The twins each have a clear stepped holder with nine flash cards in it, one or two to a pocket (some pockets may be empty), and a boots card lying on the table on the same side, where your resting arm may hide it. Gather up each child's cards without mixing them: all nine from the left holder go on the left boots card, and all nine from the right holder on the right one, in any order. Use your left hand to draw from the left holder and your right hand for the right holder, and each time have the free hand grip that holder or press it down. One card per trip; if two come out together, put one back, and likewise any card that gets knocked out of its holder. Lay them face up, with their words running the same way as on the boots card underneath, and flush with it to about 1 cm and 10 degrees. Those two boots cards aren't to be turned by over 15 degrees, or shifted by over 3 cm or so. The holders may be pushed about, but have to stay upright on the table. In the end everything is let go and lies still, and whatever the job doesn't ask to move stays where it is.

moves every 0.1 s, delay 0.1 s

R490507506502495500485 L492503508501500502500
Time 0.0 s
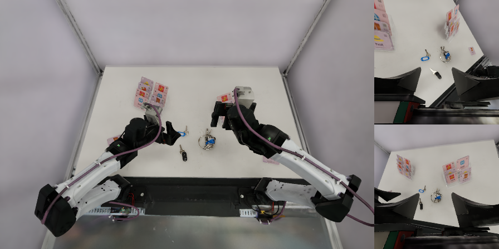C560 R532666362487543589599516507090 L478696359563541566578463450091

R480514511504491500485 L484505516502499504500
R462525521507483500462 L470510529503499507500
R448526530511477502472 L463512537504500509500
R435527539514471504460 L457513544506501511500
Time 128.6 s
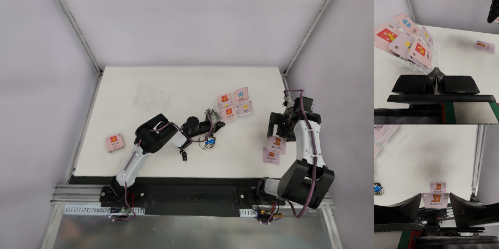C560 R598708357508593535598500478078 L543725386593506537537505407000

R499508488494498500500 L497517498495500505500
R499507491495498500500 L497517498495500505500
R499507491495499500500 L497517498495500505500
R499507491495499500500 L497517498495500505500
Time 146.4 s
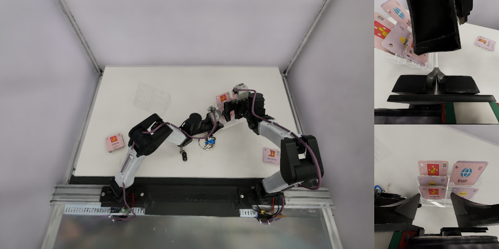C560 R549710398462551577589499545086 L541726384590520538539500408000

L503474514505497494500
L505476512505498494500
L505476512505498494500
L505476512505498494500
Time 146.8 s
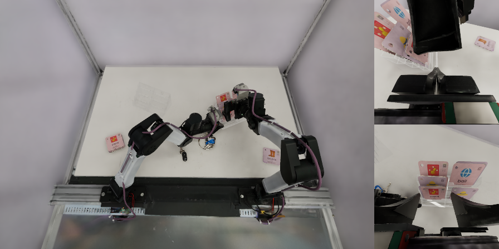C560 R549710398462550577589499545086 L541726384590521538539499408000

L505477511505498494500
L505477511505498494500
L505477511505498494500
L505477511505498494500
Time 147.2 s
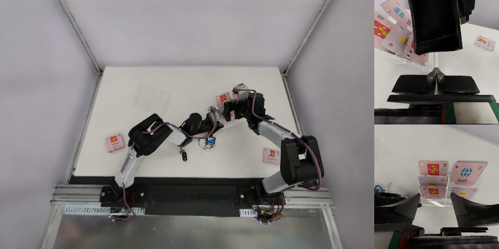C560 R549710398462551577589499545086 L541726384590521538539499408000

L504477511505498494500
L503478510505498495500
L503478509505498495500
L502478508505499495500
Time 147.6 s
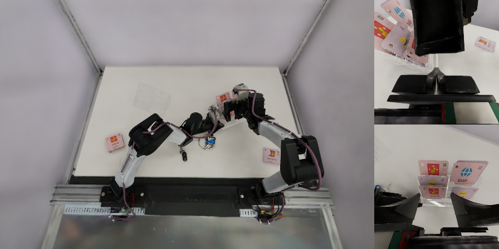C560 R549710398462551577589499545086 L542726384590521538539499408000

L502479508505499495500
L502479506505499495500
L503480505505500495500
L504481502505501495500
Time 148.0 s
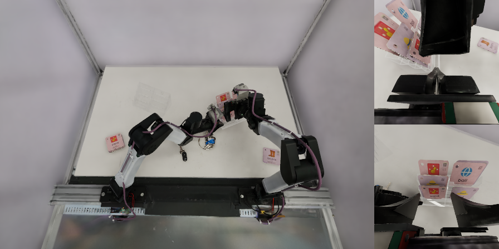C560 R549710398462551577589499545086 L541726386589521540541499409000

L505481500505501495500
L505482499504502495500
L505484499504502496500
L505487498503502497500
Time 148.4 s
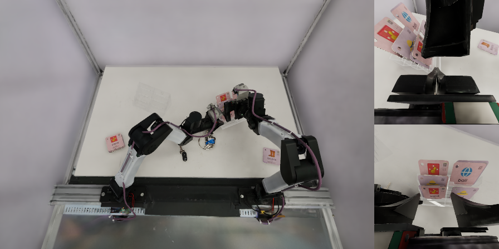C560 R549710398462551577589499545086 L541724387589519541542500409000

L504490497502502498500
L502493497
L502496497
L501496497
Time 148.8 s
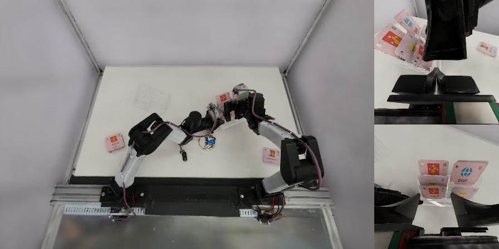C560 R549710398462551577589499545086 L542722387590516541542500409000

L501496497
L501496497
L501496498
L501497498
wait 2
L499502500
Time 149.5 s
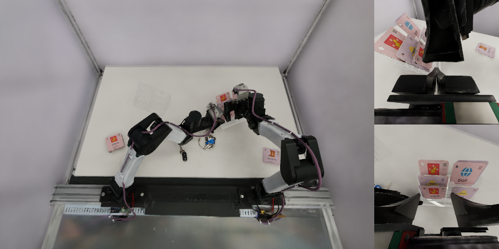C560 R549710398462551577589499545086 L542721387590515541541501409000

L499503500
L499503500
L500503499
L500503499
L499502500
L499502500
L499502500
L500502500
R499500501 L499505500
R498501501499500499500 L498507500
R497501501 L499510500
R497502501 L499513500
R498505500497501498500 L499517499
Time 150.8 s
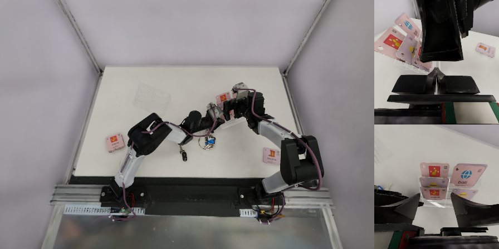C560 R548709399461550577589499545086 L542721387590515541541501409000

R499507500496501497500 L499521499
R500508499496501498500 L498532498
R501510499497501498500 L496544497
R503512498496501498500 L495545497
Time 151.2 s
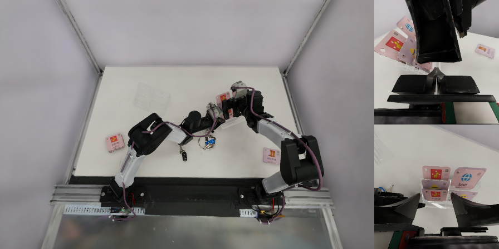C560 R547707399461550578589498546086 L543720387590513541541502409000

R503512498496501498500 L495538496498500503500
R502512498496501498500 L496526496
R502511498497501499500 L496523496
R502510499497501499500 L495524496498499502500
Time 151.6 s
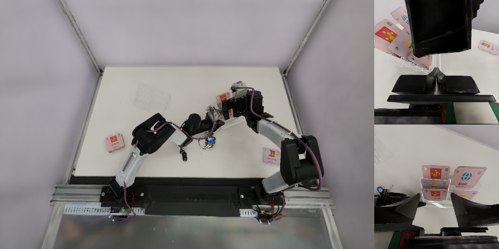C560 R547708399462551577589498545086 L542725387590513541541502409000

R501508499 L495524497498499502500
R501506499 L495523497497499502500
R501503499 L495522498497499503500
L495522498496499504500
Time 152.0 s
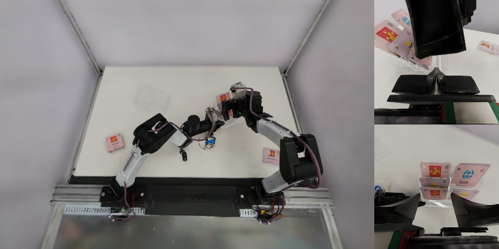C560 R547710399463553576590498545086 L542725387591509541541503409000

L496521497495500505500
L496521497494500506500
L496521497494500506500
L496521497494500506500
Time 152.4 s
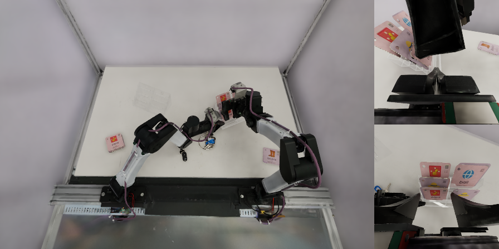C560 R547710399463553576590498544086 L542725387591508541541503409000

L497521497494500506500
L497520497495500506500
L497519497495500505500
L497518498495500505500
L497518498495500505500
L497518497495500505500
L497518497495500505500
L497518497495500505500
L497518498495500505500
L497518497495500505500
L497518498495500505500
L497518497495500505500
R500501500 L497518498495499505500
R499503501 L497518498495499505500
R499504503 L497518498495500505500
R498504504 L496518498495500505500
R497505506 L497518497495500505500
R497504507 L497518497495500505500
R496502509 L497518497495500505500
R495499510503500500500 L497518498495500505500
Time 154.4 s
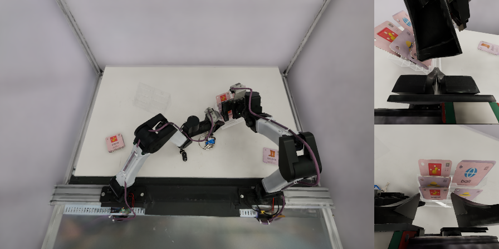C560 R547713399463555575590499545086 L542725387591508541541503409000

R495497511504500500500 L497518497495500505500
R495495511504500501500 L497518498495500505500
R496494510504500501500 L497518497495500505500
R497493509504500501500 L497518497495500505500
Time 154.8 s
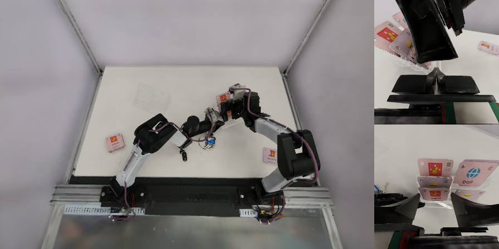C560 R547714400463555575589499545086 L542725387591508541541503409000

R497493509503500501500 L497518497495500505500
R497493508503500501500 L497518498495499505500
R497493508 L497518498495499505500
R497493507503500500500 L497518498495500505500
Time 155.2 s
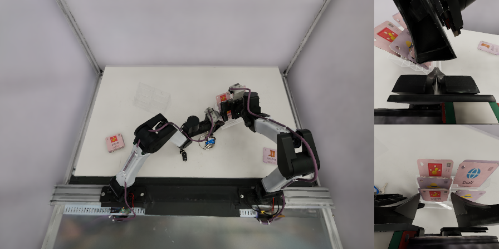C560 R547715400463555575589499545086 L542725387591508541541503409000

R497492507503500501500 L496518498495500505500
R498493505 L496518498495500505500
R499496503 L497518497495500505500
L497518497495500505500
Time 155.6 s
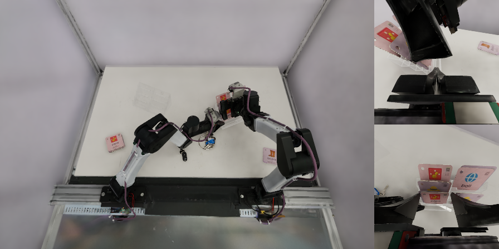C560 R546713402463553576589498545086 L542725387591508541541503409000

L497518497495500505500
L497518497495500505500
L497518497495500505500
R501501499500500499486 L497518498495500505500
R501501499500500499486 L497518498495500505500
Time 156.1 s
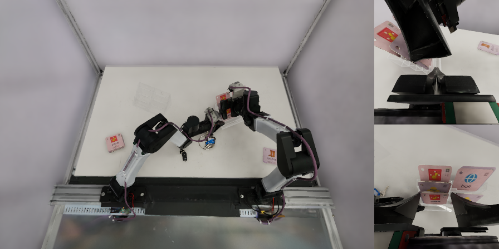C560 R546712402463552577589498545084 L542725387591508541541503409000

R501501499500500499490 L497518498495499505500
R500501499500500499495 L497518498495500505500
R501501499500500499495 L497518497495500505500
R501501499500500500495 L497518498495500505500
R501501499500500500505 L497518497495500505500
L497518497495500505500
L497518497495500505500
L497518498495500505500
L497518498495499505500
L497518498495500505500
L497518498495500505500
L496518498495500505500
L497518497495500505500
L497518497495500505500
L497518497495500505500
L497518498495499505500
L497518498495499505500
R500499499 L497518498495500505500
R500496499 L496518498495500505500
R499489502 L497518498495500505500
R498483505 L497518497495500505500
R496467508 L497518497495500505500
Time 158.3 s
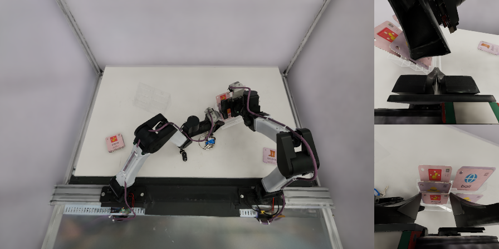C560 R546712402463552577589498545078 L542725387591508541541503409000

R495452510 L497518497495500505500
R502435505496503499500 L497518498495500505500
R510428494492505499500 L497518498495500505500
R529449470480513497500 L497518497495500505500
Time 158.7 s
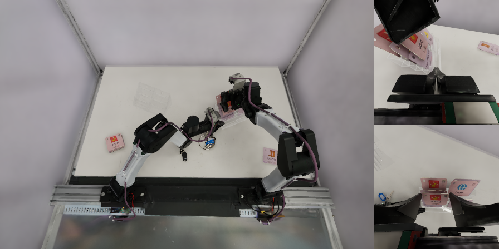C560 R545700407463552577590498544078 L542725387591508541541503409000

R547477448470520497500 L497518497495500505500
R560513432459526496500 L497518497495500505500
R567535425453530495500 L497518498495499505500
R566540423452531495500 L497518498495499505500
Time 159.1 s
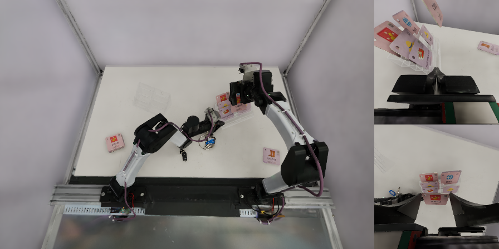C560 R556689399476566571596502529078 L542725387591508541541503409000

R563537422454530496500 L497518498495500505500
R562536423461526496500 L497518498495500505500
R560537424467522497500 L497518498495500505500
R558541425471517498500 L497518497495500505500
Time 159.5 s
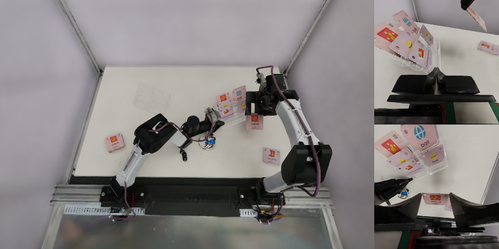C560 R575699382496589546600504500078 L542725387591508541541503409000

R555543422474514498500 L497518497495500505500
R549538429479510498500 L497518497495500505500
R543534437482506498500 L497518497495500505500
R527533456487502499500 L497518498495500505500
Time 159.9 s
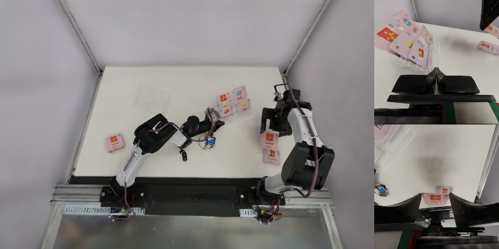C560 R593712363504597525598501480078 L542725387591508541541503409000

R514534472491499499500 L497518498495500505500
R504529486495497499500 L497518498495500505500
R501524493497497500500 L497518497495500505500
R502518496498498500500 L497518498495499505500
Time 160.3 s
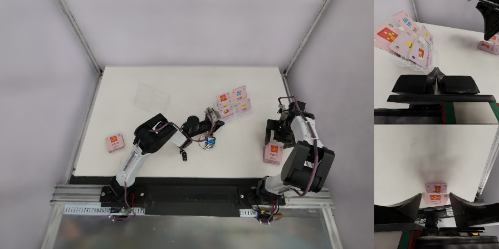C560 R599722355505598518598499478078 L542725387591508541541503409000

R501515495497499500500 L497518498495500505500
R500511493496499501500 L497518498495500505500
R499507492495499501500 L497518497495500505500
R499505491495499501500 L497518497495500505500
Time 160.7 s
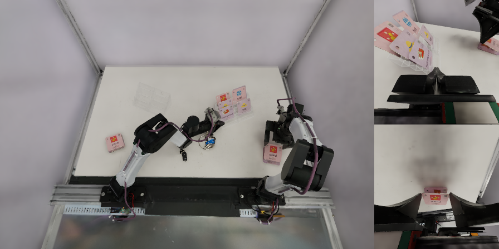C560 R599725356506598521598498479078 L542725387591508541541503409000

R498504490495499501500 L497518497495500505500
R498504489494499501500 L497518498495499505500
R498504488494499502500 L497518498495500505500
R498504489494499502500 L497518498495500505500
